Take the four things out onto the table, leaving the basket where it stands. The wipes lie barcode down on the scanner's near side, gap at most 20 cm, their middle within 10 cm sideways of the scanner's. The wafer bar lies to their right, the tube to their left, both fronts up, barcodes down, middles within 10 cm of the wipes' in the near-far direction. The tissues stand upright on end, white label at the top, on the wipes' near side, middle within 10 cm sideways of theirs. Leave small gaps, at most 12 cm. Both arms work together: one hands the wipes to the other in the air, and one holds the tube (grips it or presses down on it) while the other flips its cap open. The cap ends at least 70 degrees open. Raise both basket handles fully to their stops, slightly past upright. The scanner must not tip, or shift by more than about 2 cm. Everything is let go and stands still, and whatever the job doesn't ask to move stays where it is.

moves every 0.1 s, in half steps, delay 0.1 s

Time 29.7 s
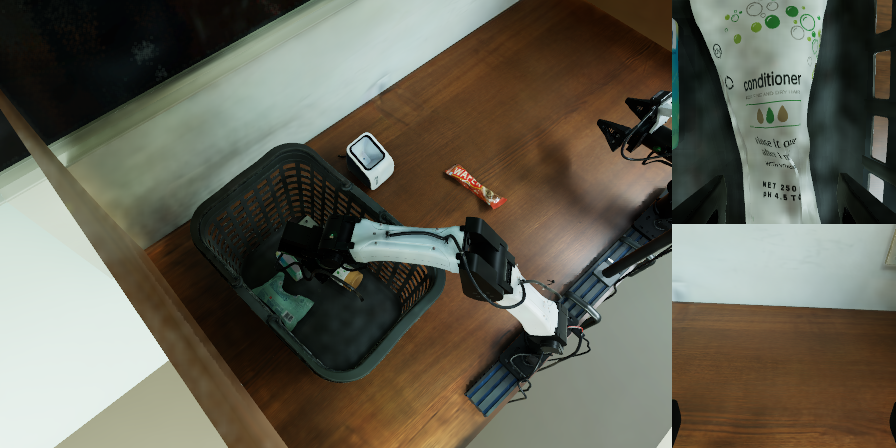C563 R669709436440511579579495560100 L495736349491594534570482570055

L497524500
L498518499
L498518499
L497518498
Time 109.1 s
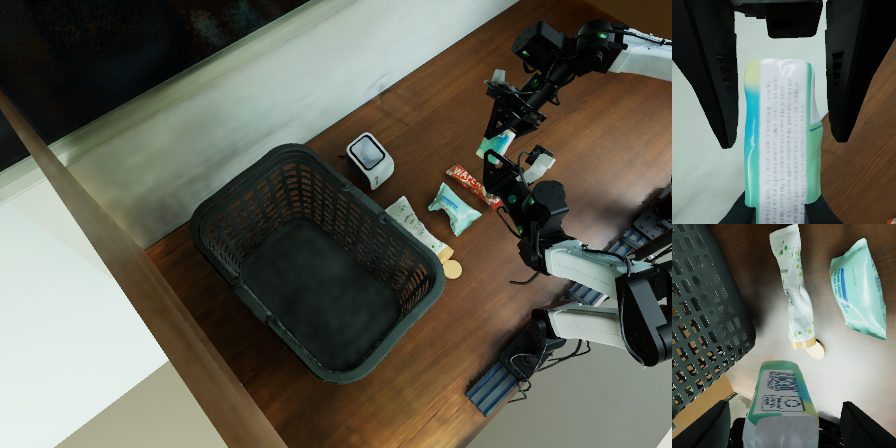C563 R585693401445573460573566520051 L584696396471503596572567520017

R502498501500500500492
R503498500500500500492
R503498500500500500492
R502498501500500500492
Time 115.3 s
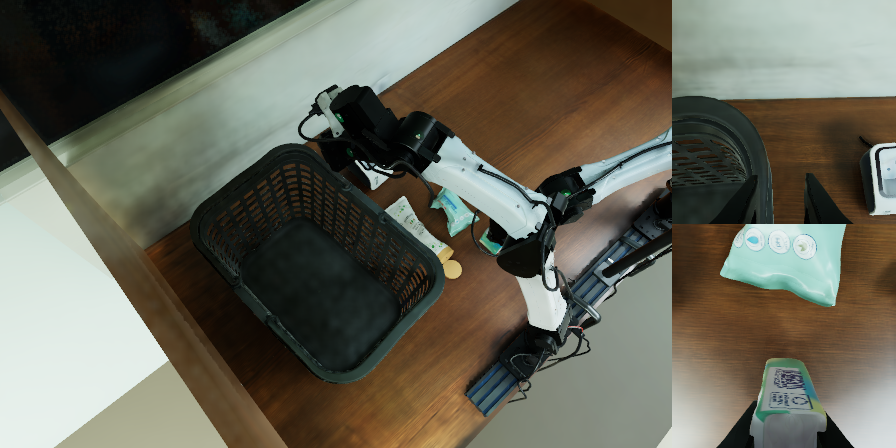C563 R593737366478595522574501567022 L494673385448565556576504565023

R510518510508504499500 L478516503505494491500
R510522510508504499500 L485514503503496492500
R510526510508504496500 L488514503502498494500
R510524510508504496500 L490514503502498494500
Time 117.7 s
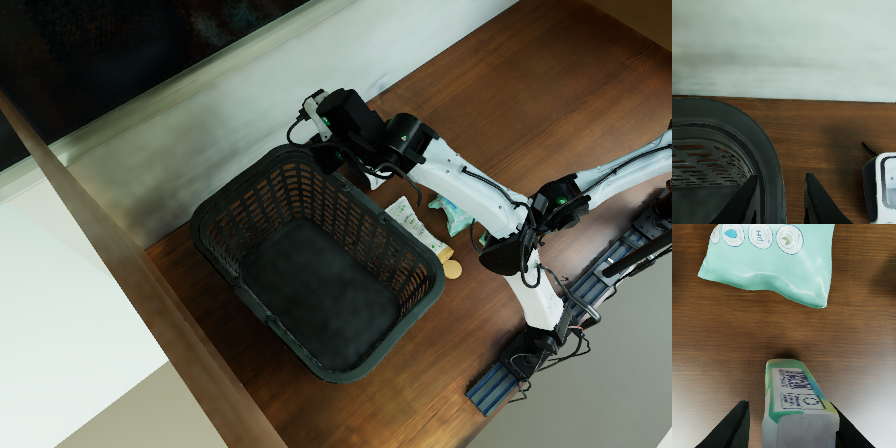C563 R594741367479594526575499566033 L490675386449566555574500568023

L512498494
R498496499 L512476494502500507500
R500496497 L514478495502500507500
R505476491 L515484497504500505500
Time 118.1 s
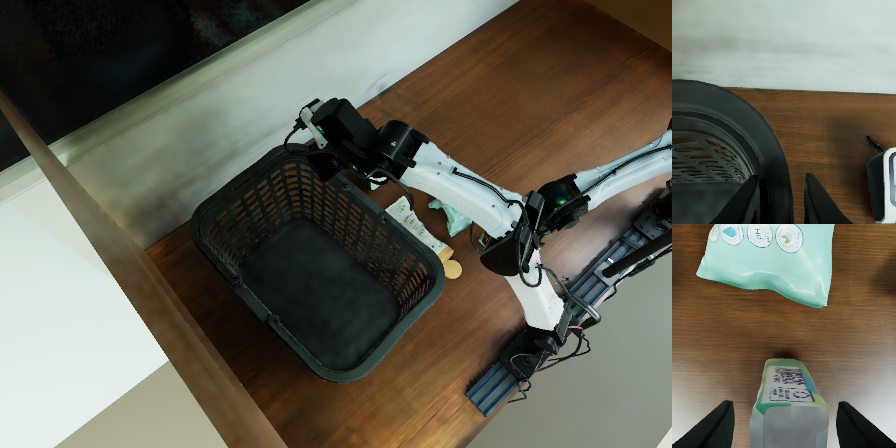C563 R594741367479594526575499566048 L489682386451568554573499568023

R510456487 L515490497
R513430487499498504500 L515496497
R509406485499498512500 L514500495
R520400500499494517500 L514500495
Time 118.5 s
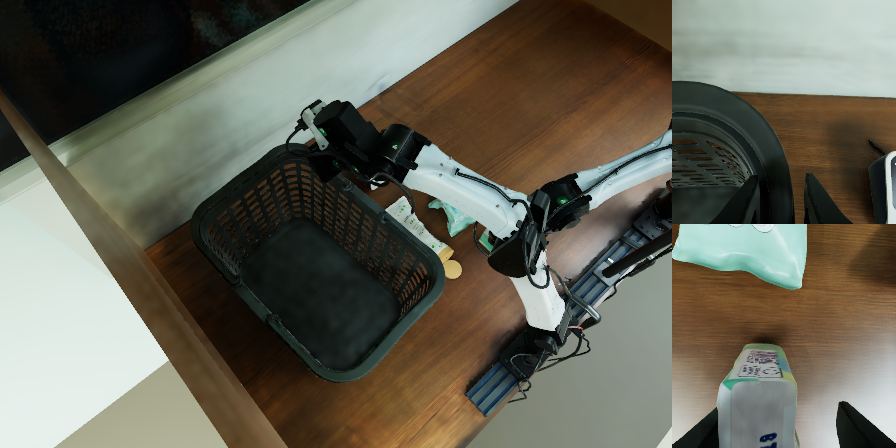C563 R598740367485595528574492566048 L489683386449566555573500568023

R525398520499492524500 L514498495
R542412540501490521500 L514498495
R550434549506488515500 L514498495
R553448559510488510500 L514498495
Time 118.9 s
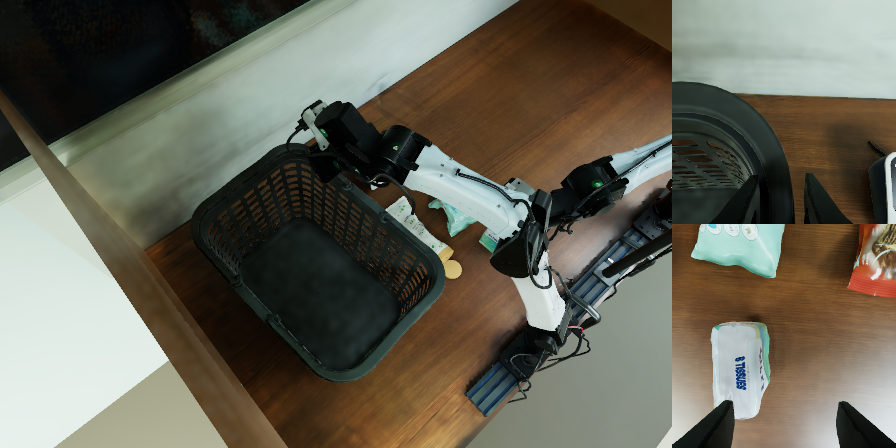C563 R603729367478594525573499569048 L489683386449565556574500568023

R554452565511488509500 L514498495
R552448563511488511500 L512498494
R551446562510488513500 L508498496
R534458547510490510500 L506498499
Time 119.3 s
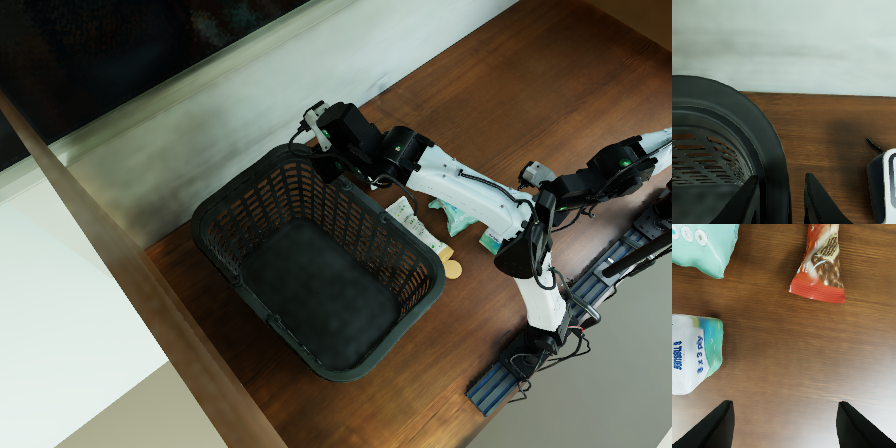C563 R612724375474593526569499572048 L490683386449566556574500568023

R530464543508492509500
R531470539509492507500
R534470541508492506500
R526470535508494509500
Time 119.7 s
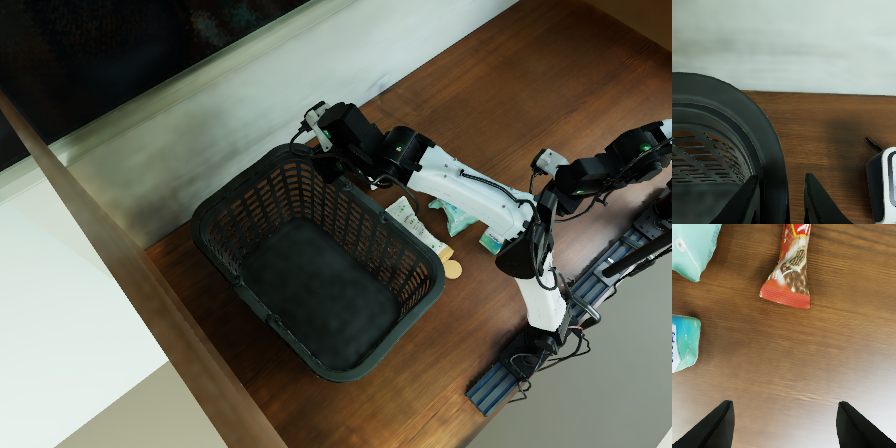C563 R617719380471592527566499575048 L491683385449566556574500568023

R524474531507494508500
R522480527507496508500
R519480528505496506500
R518480526505498506500
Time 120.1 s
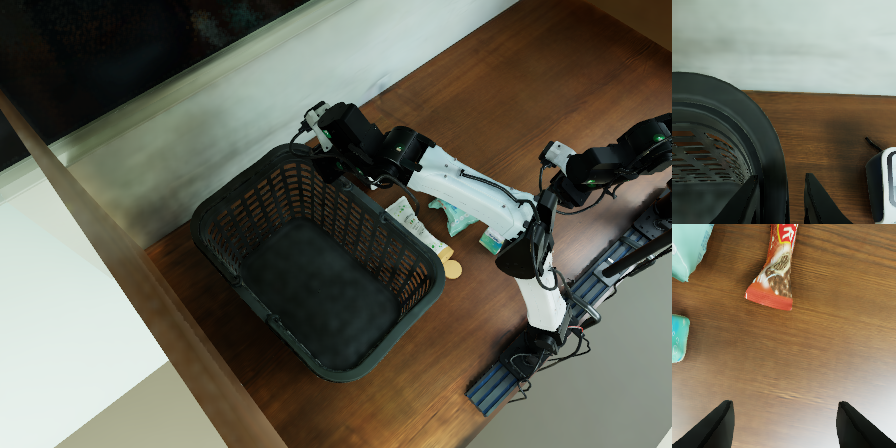C563 R621716384468591527563499577048 L491683385449566556573499568023

R516482525505498506500
R518484522505498506500
R518484522505498506500
R514484518505498506500
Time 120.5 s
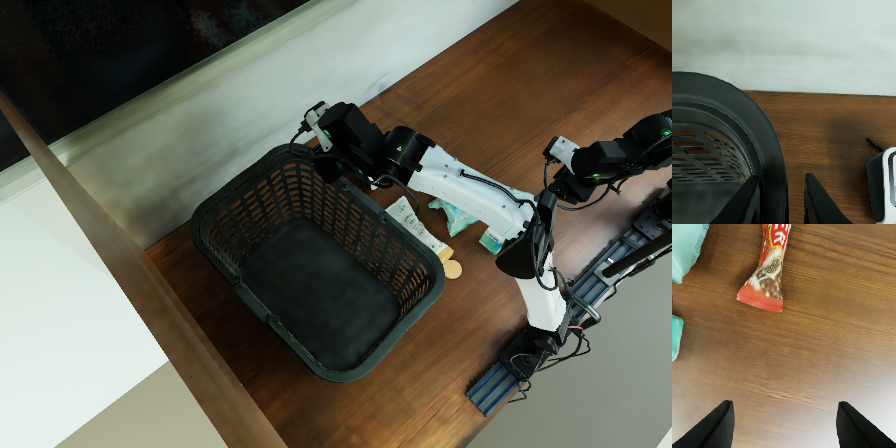C563 R622715386467590527562499578048 L491682385449566555573500568023

R509488517504498505500
R508490516504500505500
R507492513
R507492511504500505500
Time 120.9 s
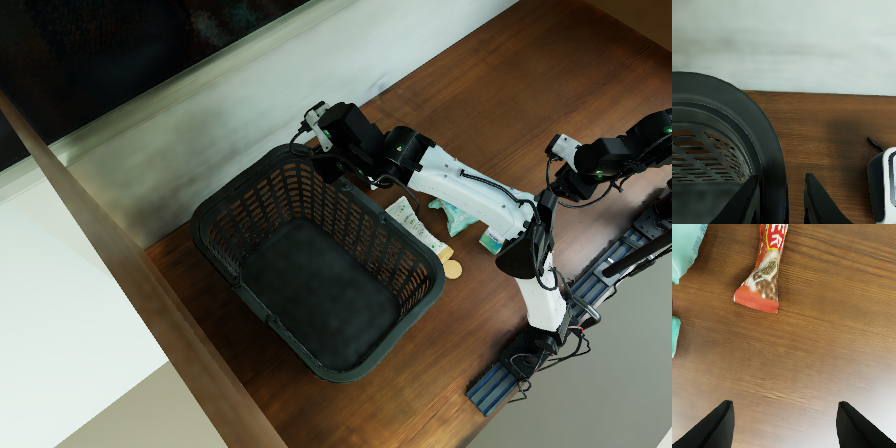C563 R623714387466590527562499579048 L491682385449566555573500568023

R507490511504500505500
R504490511
R503494510
R501500506
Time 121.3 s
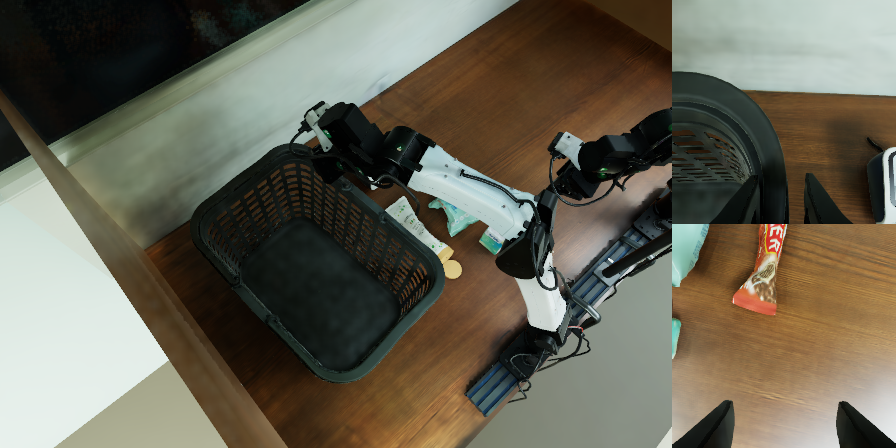C563 R624713387464589528562500579048 L491682385449566555573500568023

hold
hold
hold
L500500500500500500486
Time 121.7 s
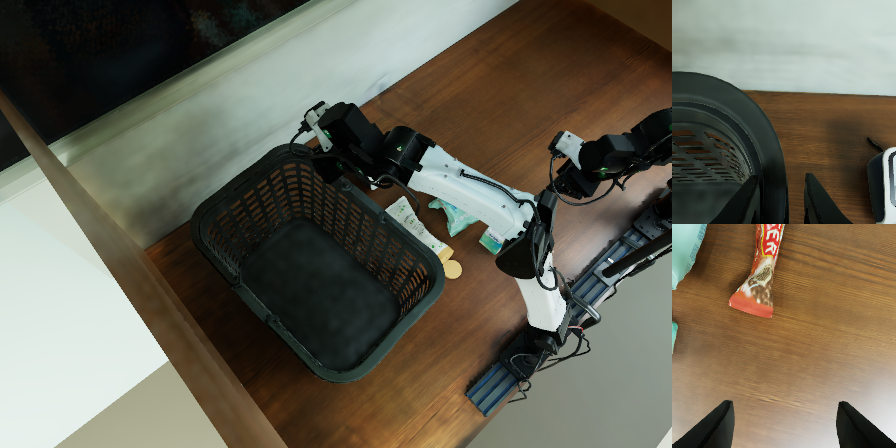C563 R624713388464589529562499579048 L491682385449566555573500568023

L500500500500500500486
L500498500500502500494
hold
hold
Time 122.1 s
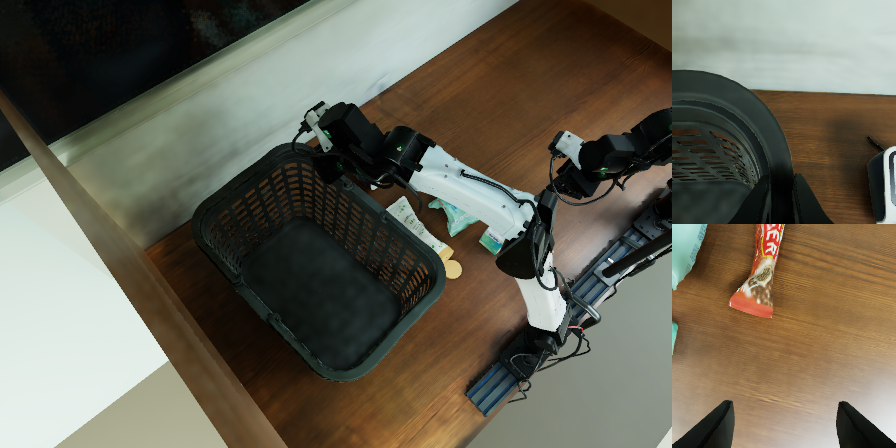C563 R624713388464589529562499579048 L491683385449566555573500568012

L500498503
L500498503500502500505
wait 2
L498498503
L496496502
L496496502
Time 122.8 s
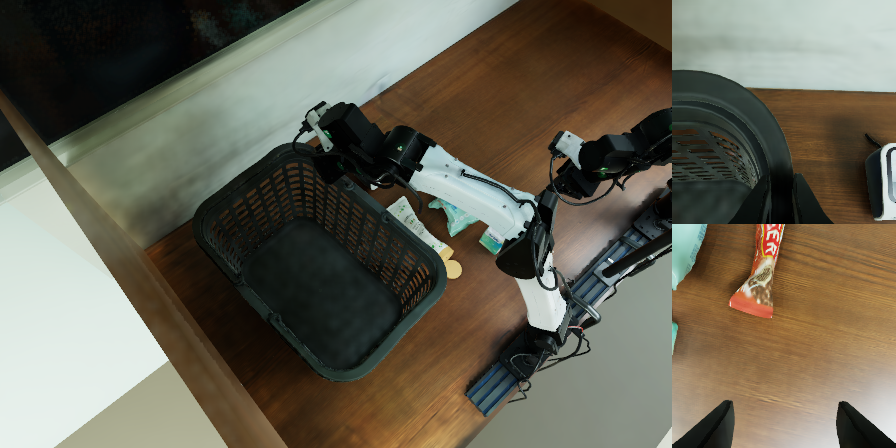C563 R624713388464589529562499579048 L491683385450567555574500567012

L495498504
L493498502
L493498502
L493498502
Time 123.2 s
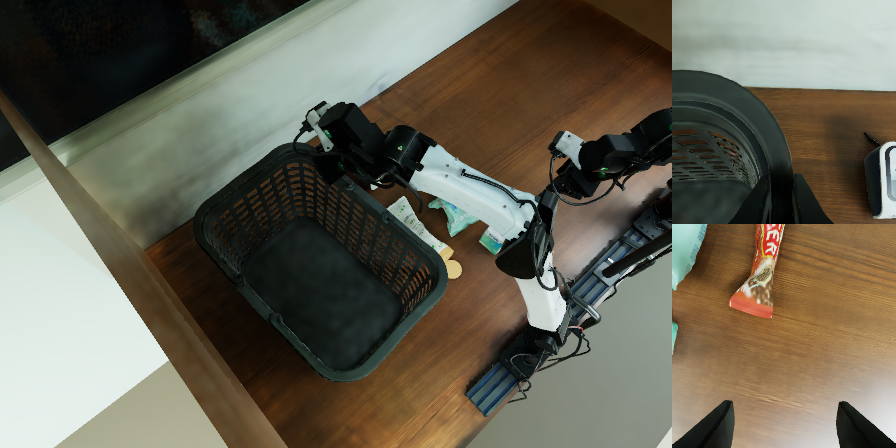C563 R624713388464589529562499579048 L491682385450567555574499567012

L496500502
hold
hold
hold
L494496498505498506500
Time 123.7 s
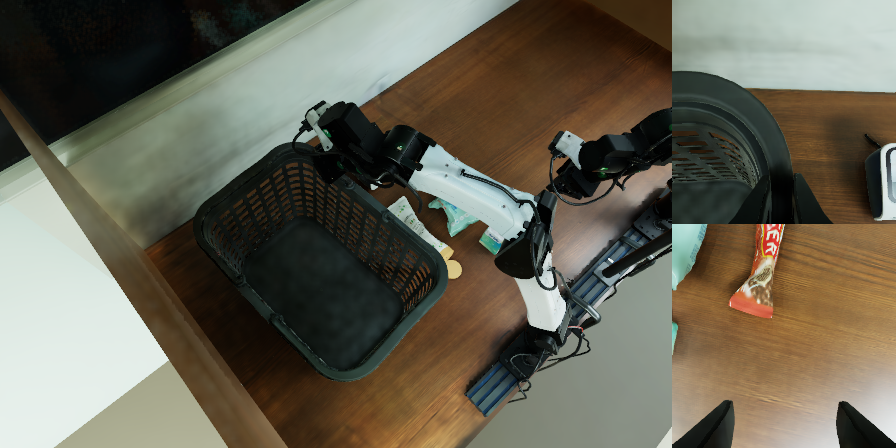C563 R624713388464589529562499579048 L491682385450566555574500567012

L494490495510498510500
L505488491513500513500
L517484485516502512500
L520474480522502517500
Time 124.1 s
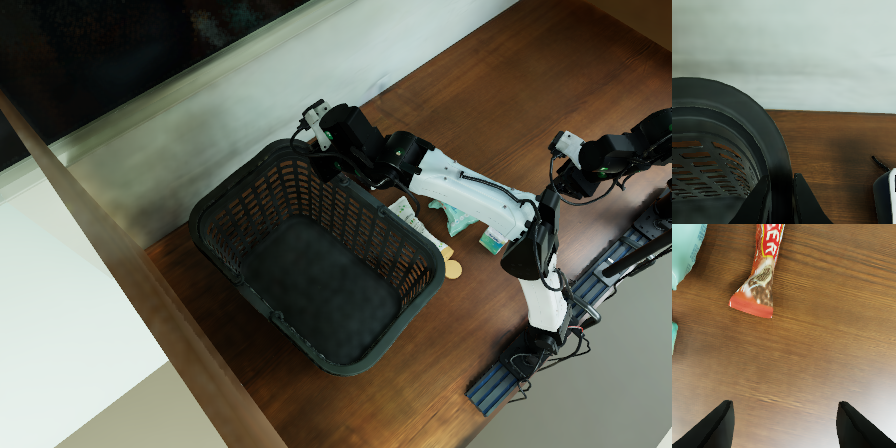C563 R624713388464589529562499579048 L488681387445560558573501568012

L523468480527502521500
L527468478528504522500
L531468476528504522500
L532470475528504522500
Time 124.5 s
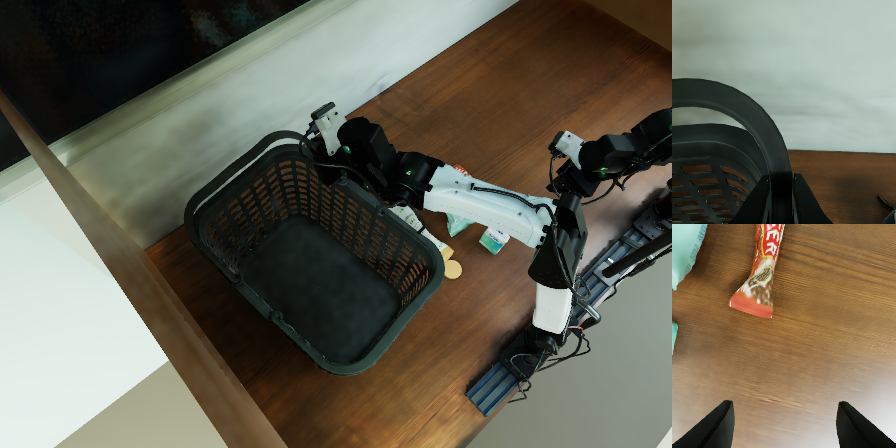C563 R624713388464589529562499579048 L488676386435537566572503569012

L534470473528504522500
L532474475525504517500
L531480473522504514500
L526488477514504505520
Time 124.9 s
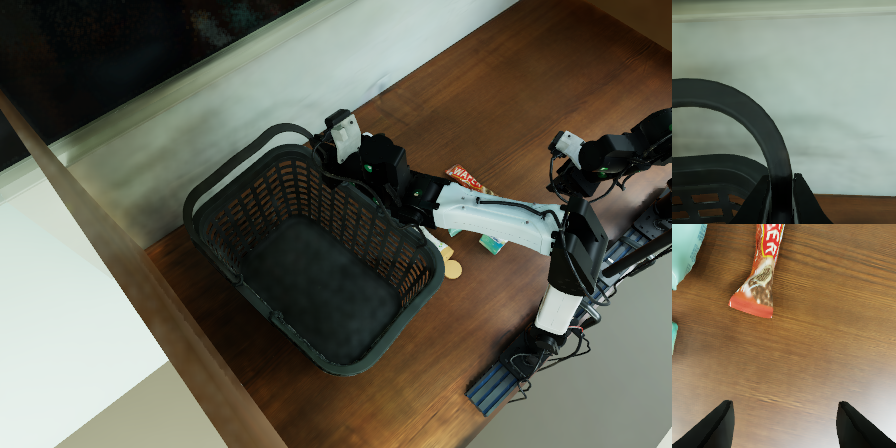C563 R624713388464589529562499579048 L490670384431515571572504569012

L522494482507504498520
L519496485502502497511
L519498489
L519500489
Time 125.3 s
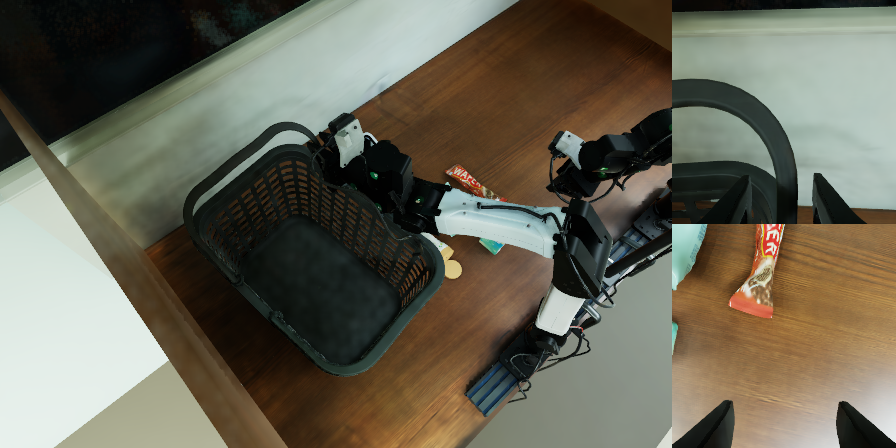C563 R624713388464589529562499579048 L491669383431510571572502569030

L519502489
L511500493493496499500
L498502499483488502500
L488506503472478506500
